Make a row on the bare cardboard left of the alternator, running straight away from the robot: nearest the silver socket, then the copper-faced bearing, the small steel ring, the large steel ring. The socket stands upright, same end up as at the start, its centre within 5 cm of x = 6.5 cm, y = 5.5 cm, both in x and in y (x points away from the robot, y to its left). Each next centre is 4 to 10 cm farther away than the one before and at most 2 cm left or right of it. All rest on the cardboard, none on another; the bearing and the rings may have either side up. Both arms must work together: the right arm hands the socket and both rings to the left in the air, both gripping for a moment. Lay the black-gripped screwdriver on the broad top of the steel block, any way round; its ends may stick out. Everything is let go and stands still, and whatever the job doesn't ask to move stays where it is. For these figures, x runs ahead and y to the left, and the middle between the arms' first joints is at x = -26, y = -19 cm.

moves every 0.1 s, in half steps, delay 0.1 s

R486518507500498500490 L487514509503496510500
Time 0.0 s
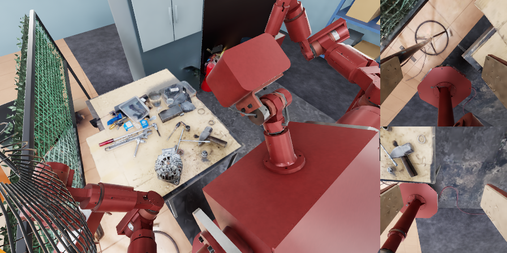C555 R571621405498600497581503559074e622600413 L427666268499600502525499597074e470649281

R465534511501496502490 L476526523507492519500
R443560519501494502500e492512497 L465544537512490530500
R427582527501492502500e484520495 L453556545520486539500e591556437
R422592532503492501500 L457556548524488544500e592574401
R416594533503492501500 L463556547524492544500
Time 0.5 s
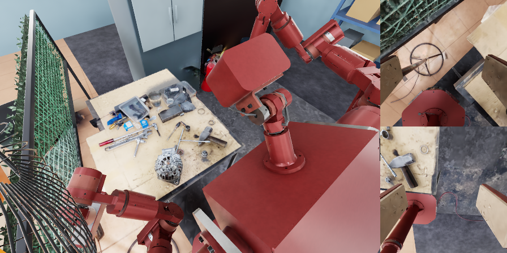C555 R557638413497600500577502564065e618604411 L416677277466593513513491599074e488658267

R413596532503492501500 L474546542526494539500
R414596529504492503500 L484534535523496533500e568540377
R414596529502492504500 L489526532521498530500e548534376
R417594530501492502500 L491524527521502530500
R416596528503492501500 L498516528521504530500
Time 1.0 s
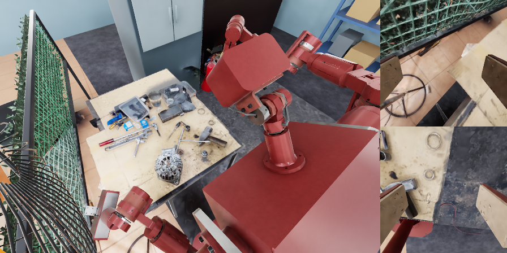C555 R535664423496600503571501570065e604613406 L410686288437572530516473595074e507669236

R416598528504492503500 L501510529521504530500e520510387
R428602522501492502500 L506506526520504528500e502512387
R441602516501494502500 L510502524517508530500
R465578506 L514494524516508528500
R485554496 L519492524517508525500e506492439
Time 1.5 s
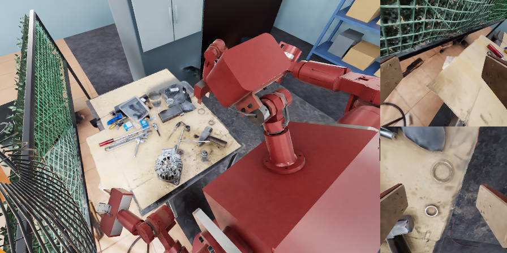C555 R519690429495600505567499574065e590619399 L412687295424546545529461588074e513670211

R493528495 L519488520514508524500e492498444
R494506496 L517488516508510521500
R494502496 L511488513505506515500
R494500496 L506492508503504510500
R494500496 L506490508504504509500e470512475
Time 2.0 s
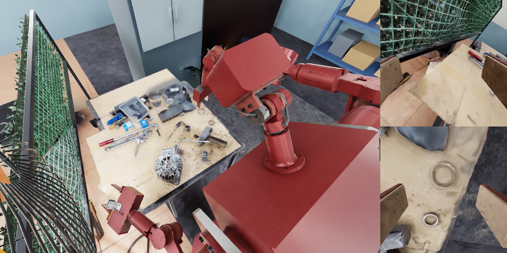C555 R520693430496600505567499574065e589621398 L417686299421530554541459582074e514668200

R494500496 L506488508505502511500e460514469
R496500497 L511484513504504513500
L516482514505508515500
L542464526508516530500
L568446538511522544500
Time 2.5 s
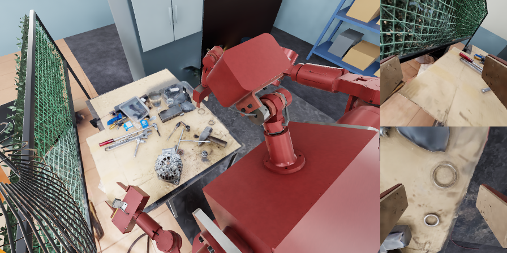C555 R519693430495600505567499574065e588621398 L423684302422518560550460577074e505670192

L589432549503528552500
L597424552496530555500
L597424557492532551500
L597428561484534548500
L581440565478534546500
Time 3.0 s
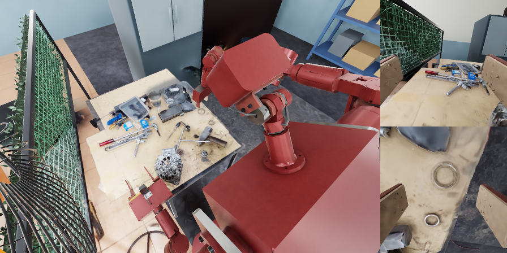C555 R519693430495600505567499574065e588621398 L451666317446488583584499554074e489674186

L571452567477536543500e483510520
L553464565477536538500e494510528
L538474564477536534500
L523486560478534531500
L515492557479534530500
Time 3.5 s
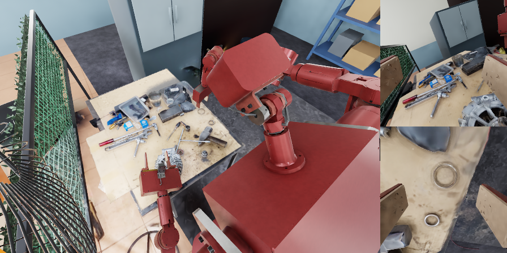C555 R519693430495600505567499574065e588621398 L466659335483497599590541517074e490676193

L506494544485526523500
L500494531490518516500e498508555
L495494516496508509500e499504530
L496490506
L496490502
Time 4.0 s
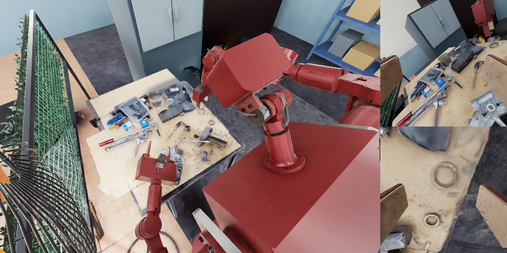C555 R519693430495600505567499574065e588621398 L468660341498506600585553499074e494677204

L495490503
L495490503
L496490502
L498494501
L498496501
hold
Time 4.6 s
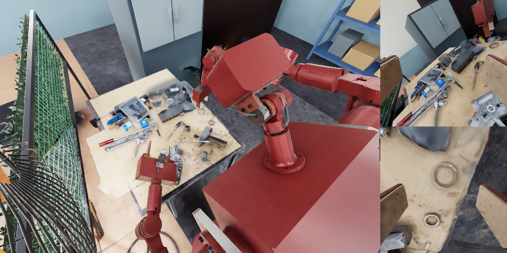C555 R519693430495600505567499574065e588621397 L468660341498505600585553499074e494677204

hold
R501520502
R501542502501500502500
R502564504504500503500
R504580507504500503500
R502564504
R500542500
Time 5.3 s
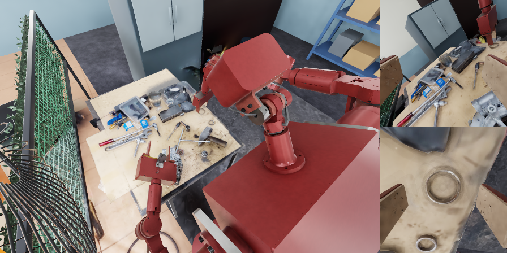C555 R519707431493600507567500574065e589626395 L468660341498505600585553499074e494677204

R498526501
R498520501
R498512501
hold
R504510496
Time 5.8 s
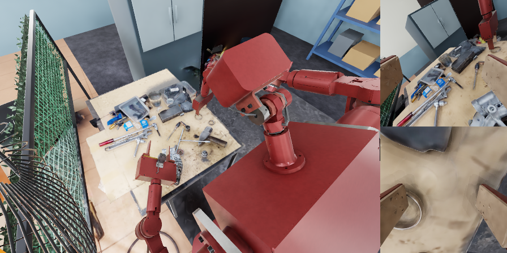C555 R518712431492599507567500574064e587627394 L468660341498505600585553499074e494677204

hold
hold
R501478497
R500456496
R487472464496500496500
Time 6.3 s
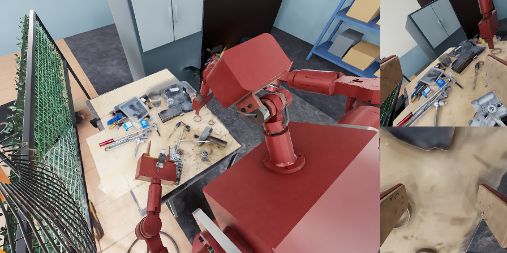C555 R518710430493600506567500574064e586627393 L468660341498505600585553499074e494677204

R473494428491500491500
R478514446495500494500
R489528479
R497526495
R501522497
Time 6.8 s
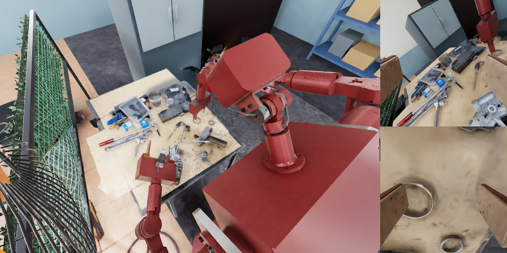C555 R514711421497600503567500574064e582627391 L468660341498505600585553499074e494677204

R500512500
Re491496496
hold
hold
hold
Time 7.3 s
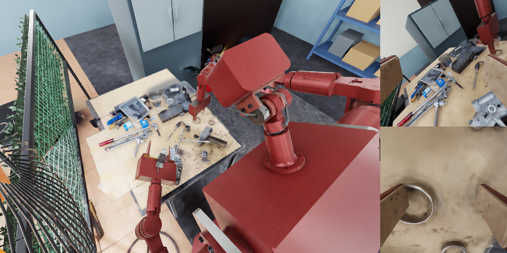C555 R514712421497600503567500574063e581627390 L468660341498505600585553499074e494677204

R500486500
R500470500
R494458483496500497500
R488452468
R485468465498500496500
R488486470497498495500
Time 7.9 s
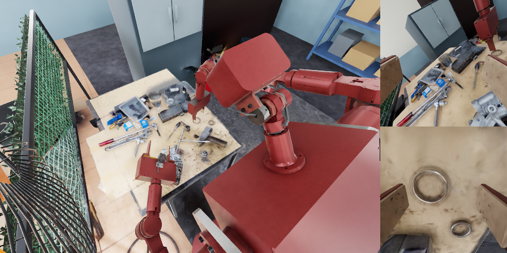C555 R512704415499600501567500574063e581625391 L468660341498505600585553499074e494677204

R492494484
R497498495
hold
hold
R499520503502500504500
R500538504505500506500
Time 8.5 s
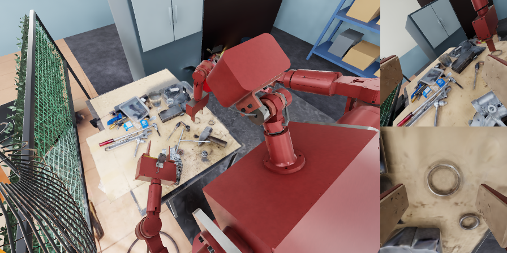C555 R510704413499600501566500575063e579625389 L468660341498505600585553499074e494677204

R501538502
R501532502
R501526502
R499522498
R499512498
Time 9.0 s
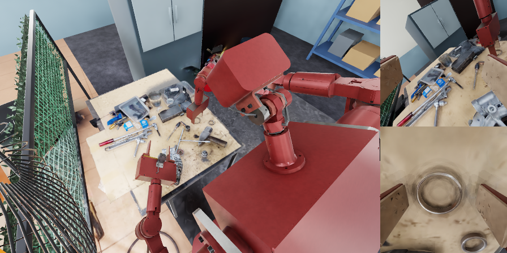C555 R511712414498600503567500574063e580628388 L468660341498505600585553499074e494677204

R500502500
hold
hold
R500500500500500500460 L503500501498502496500
R500500500500500500460 L507500501496502493500
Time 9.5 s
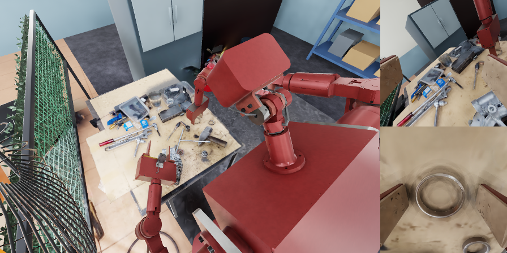C555 R511713414498600503567500574044e580628388 L468660341498506600586552499074e495677205

R500500500500500500460 L512498501495504485500
R500500500500500500460 L516498501491506478500
R503476496500500500460 L519496502488508475500
R505454493 L523496502483510470500
R507418479488506504490 L523494502482510469500
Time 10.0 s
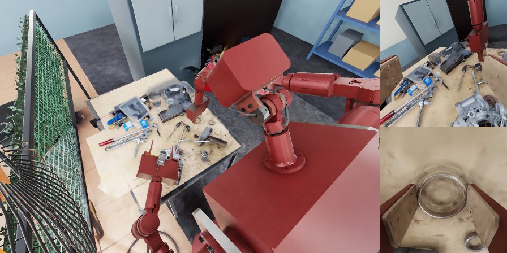C555 R511710412498600502567500575044e581628389 L472659342505513599593535491074e500676211

R506388463475510508490 L521494503482510469500e490502543
R500406455460516513490 L521494501482510469500e471508541
R493430450448524517490 L518490500482510469500
R488440448443526519490 L518488500480512468500
R485446447443524519490 L516484501480512468500e452506555
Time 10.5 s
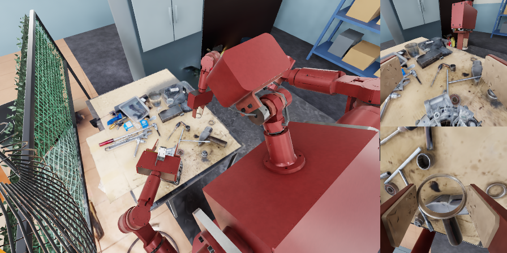C555 R510686401484594470574531559044e588626395 L477657342520527594598502478074e498676224

R486446449443524519490 L514482502480514468500e435508553
R488446448442524518490 L510480502480514470500
R489448450442524518490 L510478502480514470500
R487444451441524520490 L511474504480516470500
R487444451443524519490 L507472505482518469500e451482569
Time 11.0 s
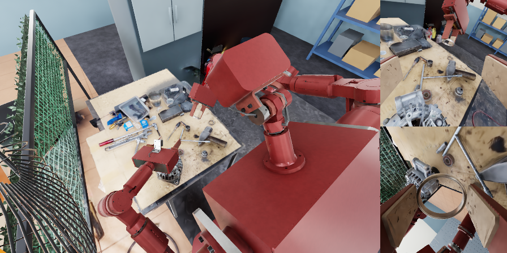C555 R506671387458561433574566513044e594637393 L481652342541535585590468470074e486675241

R487446451444524519490 L504470507482518469500e455476567
R489448450443522519490 L506470513482518469500
R489448452442522518490 L509472518484520468500
R487448451442524518490 L520478528485518470500
R486450449443524519490 L527484536483514470500
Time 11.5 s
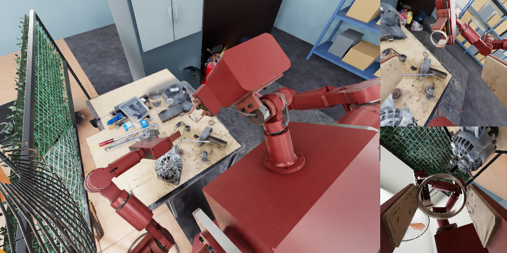C555 R503656374435511425558570460044e601656379 L483645346564531570570438464074e477668258

R468446440448522517490 L531492536484508477500e520470541
R453448432455518513490 L531500531488504484500e529476530
R455468444475508508490 L530504525489502487500
R461484461 L526504521491500491500
R477490480 L521506516495500494500
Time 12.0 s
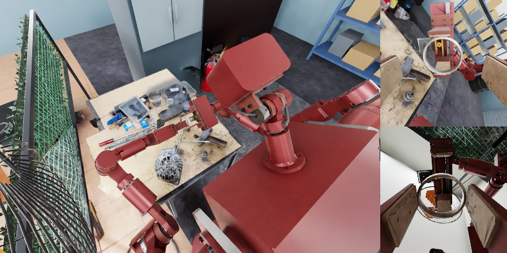C555 R492644358425477438542556429044e600670356 L491644356573527563555423469074e480662267

R495496494 L520506513495500494500
L512502505
hold
hold
hold
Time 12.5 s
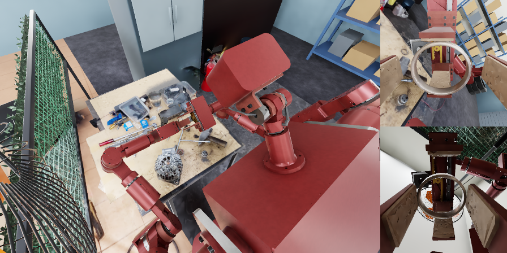C555 R491644357425477438542556429044e598670355 L493644357573526563553421470074e482662268

L497498499498500501460
L493496499500500500460
L496496500500500500460
L500498500500500500460
L499500498500500500460
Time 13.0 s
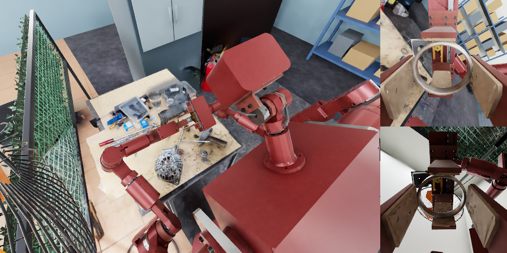C555 R491644357425476438542556428044e598670355 L493644357573527562553421471045e482661268

L499500498499500498460
hold
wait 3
R500500500500500500514
R500500500500500500514
R498500501500500500508
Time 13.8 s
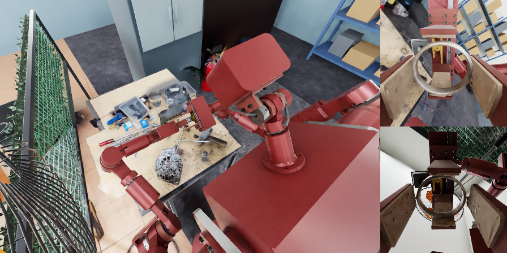C555 R491644357425477438542556428060e598670355 L493644357574526562553420471045e482661268

hold
hold
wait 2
R519506515 L480502487497500504490
R537512531 L459502476494500505490
R553526548518494496500 L423522476478494515490
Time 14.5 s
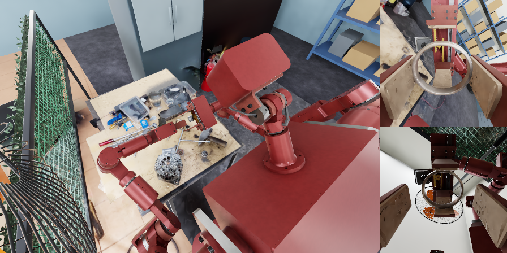C555 R494644359426477437543556429058e600669358 L490644355573528562554421472045e480661269

R563538560533486490500 L395542476466490526490
R552540559547480486500 L384556486462486537490
R537540548554476482500 L380564492462484541490
R533536548556476481500 L381568494461482544490
R533538548556476483500 L386568496460482545490e459474520
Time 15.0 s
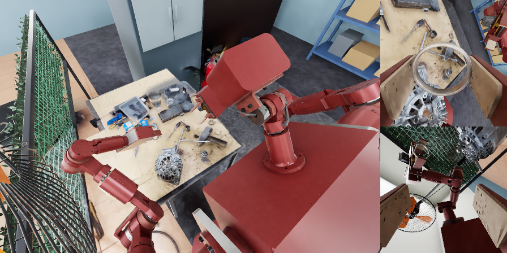C555 R507655373436511424559571461058e604658379 L461658351552566554577436504045e466654276

R534536550556474483500 L388570495458482545490e469472522
R535538548556476481500 L393568495459482547490
R533536548555476484500 L395570492457486544490
R533538548555474484500 L397574486452488539490
R534538550556474483500 L408586476455492527490e483464524
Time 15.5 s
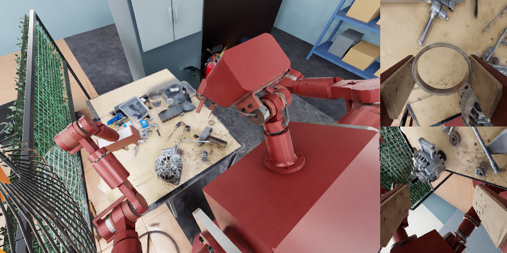C555 R517667387463564433574564521058e601638396 L430680348507598519593487535045e455648280

R534538550556476483500 L420596468459494516490e484464521
R534538550556476481500 L456606475474494506490
R536538549556476481500 L479616481489492501490
R534536550556474483500 L492590488497492499490
R534538550556474483500 L499560494
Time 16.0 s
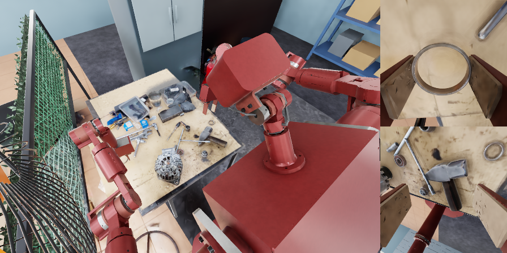C555 R526676399487593466573532561058e600629400 L418705343500600500591500542045e452644282

R531556545550478484500 L498530496
R527574540545480487500 L500508500
R515566522523490493500 Le513492509
R504556504505496497500 Le516490510
R500530500
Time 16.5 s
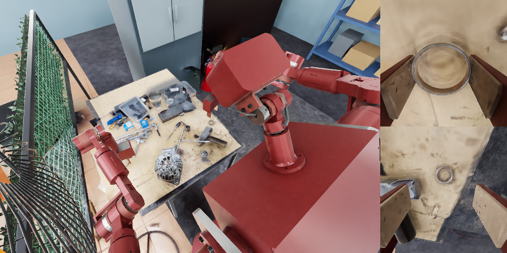C555 R532692409500600500563500577058e602629400 L417710342500600500590500543045e454645282

R500508500
hold
hold
hold
hold
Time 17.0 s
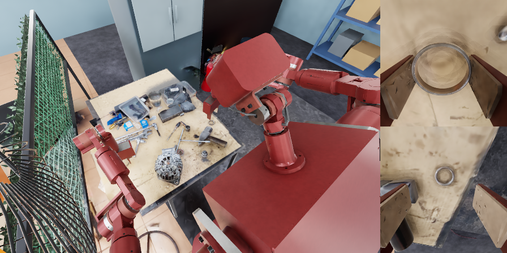C555 R532694408501600500563500578058e602631400 L417710342500600500590500543045e454645282

hold
hold
R500520500 L500504500
R501540502 L500506500
R504560503 L500506500
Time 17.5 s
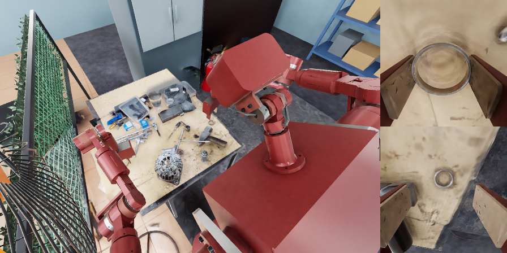C555 R532696409500600500563500578058e602632399 L417711343500600500590500543045e454645282

R504578503 L500508500
R503562501 L500510500
R502538499 L500508500e510494506
R499526498 L502508499e512492507
R499522498 L502508499
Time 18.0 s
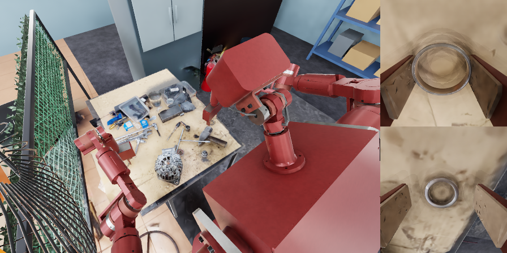C555 R532711409500600500563500578058e603637396 L418713342500600500590500543045e455645282

R500512500 L500504500
hold
hold
hold
R499500498500500500460 L500500500500498500518
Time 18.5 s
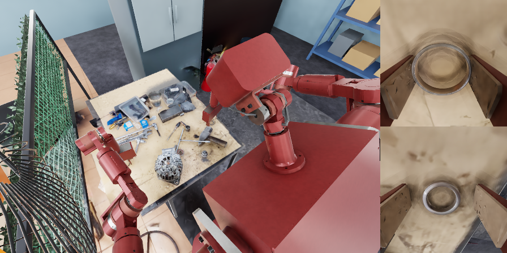C555 R533713409500600500563500578058e603638396 L418713343500600500590500543045e456644283

R499500498500500500460 L500500500500498500518
R500500500500502500466 L500500500500500500510
R500500500500502500466
R500500500500500500466
hold
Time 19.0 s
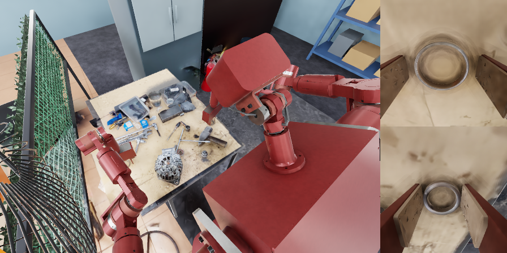C555 R532713409500600500563500578034e603637396 L417714342500600500590500543062e456644283

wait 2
R503474496 L500482500
R507450492 L500466500500504500500
R502416477487506504490 L503438505503506501500
R496388464475510508490 L506416508505506502500
R480406459460518513490 L517406516513506503500
R468434453445524516490 L529402522521502503500
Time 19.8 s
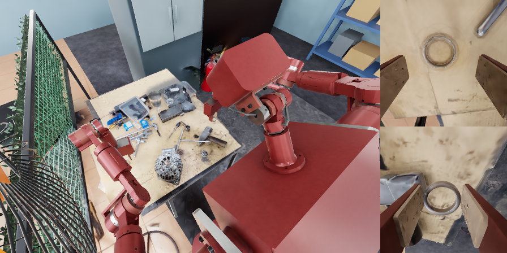C555 R530691402493598482568518571034e604634399 L419696344499600504592499540062e461643284

R463442453442526518490 L546410522531502496500
R463448452442524518490 L558418523538504490500
R461448452442524518490 L571430518540506482500
R461446452442526518490 L579432515544508476500
R463446453442526518490 L583436510541510471500
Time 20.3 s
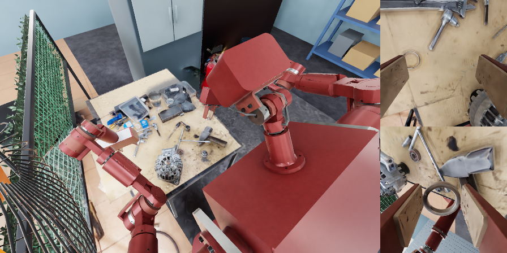C555 R521676389469572438574559531034e603638396 L435673350511591539592476531062e472646284

R463448453442524518490 L586442507537514466500
R462448454442524518490 L587442504536516464500e514518484
R463446456442524518490 L587442504533516463500e509520482
R463448456442524518490 L592444501531520464500
R462446454442524518490 L594444500530520465500
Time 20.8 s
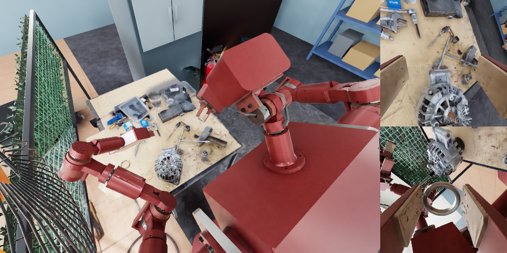C555 R512663378446529421566573482034e603650387 L457659351542568560582443507062e479649280

R464448455444524517490 L595448502528518466500
R463448456442526518490 L598450505528520466500
R448448445450522516490 L592456510523518471500
R436448434455518513490 L585466514520514477500
R446462444475510508490 L567482514514510484500
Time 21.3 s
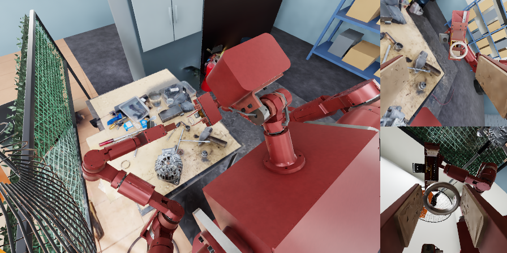C555 R499649364428481433545560434034e603667365 L482645353569535564560423478062e485654275

R458480461495502503490 L550492515509506491500
R478492482 L535498516504502496500
R496496496 L528504515
L516504510
L504500503
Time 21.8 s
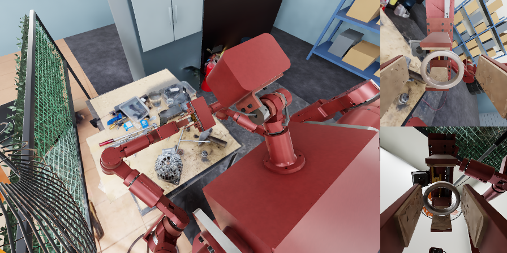C555 R492645357427474437542556429034e598669357 L493644357573527563554421471062e488657271

hold
hold
L497498499500500500460
L496496500500500500460
L496498500500500500464
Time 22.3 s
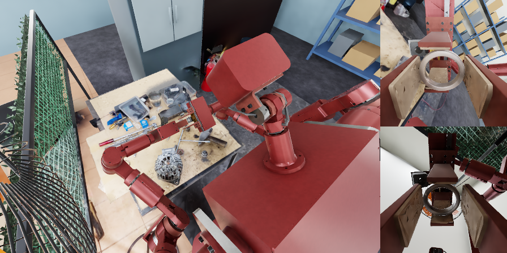C555 R492645357427474437542556429034e598669357 L493644357573527563554421471035e488658271

L499500498500500500466
L500500500500500500466
L500500500500500500466
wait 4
R500500500500500500514
R500500500500500500512
R500500500500500500507
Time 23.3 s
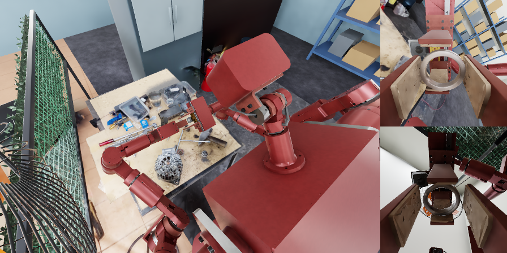C555 R492645357427474437542556429043e599669357 L493644357573527563554421471035e488658271

hold
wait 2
R516506514 L480500487496500502490
R535512530 L458500474493500504490
R545526536518496505500 L424522468481494516490
R546538533535492507500 L398544466467490528490
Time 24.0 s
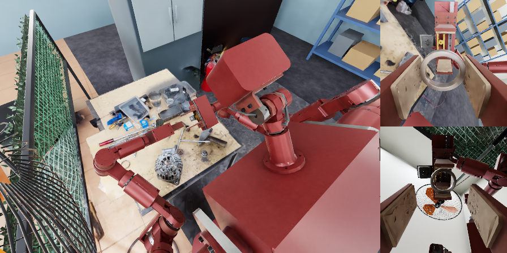C555 R498648362429477434542561433047e601668361 L484646353571535561558422478035e481657272

R527538518548490507500 L387560471460486536490
R509536500556488510500 L386566478458482541490
R504534494557486512500 L395568481460480545490
R504536496559486511500 L397570482461480546490
R504534496559486511500 L403570479460480545490
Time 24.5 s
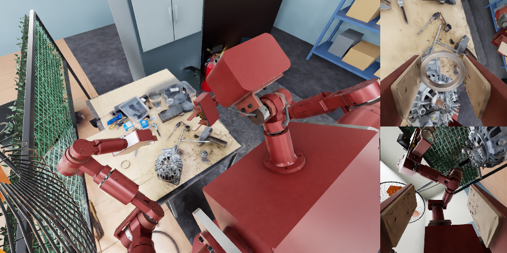C555 R502658363437507422540589476047e602661373 L455664346539579548584449516035e467654276

R504534494559486511500 L406568477460480545490e486488512
R502536495559488511500 L408572472454484543490e489486514
R503534496559488511500 L412574466452484537490
R504534496559486511500 L426586459454488525490
R503536496559486511500 L436602447457490512490
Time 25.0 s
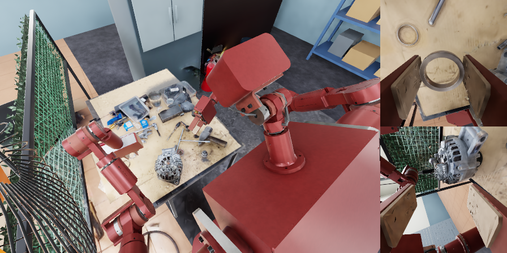C555 R503667361444540428530591528047e603657380 L434682339504599516591490540035e462653277

R503536496557488512500 L463610458473488504490e521510492
R504534498557486512500 L487614473488488499490e542522486
R504534498559486511500 L502588486496492497490
R503534496560488513500 L501562493500494500490
R503534496560488513500 L499530498
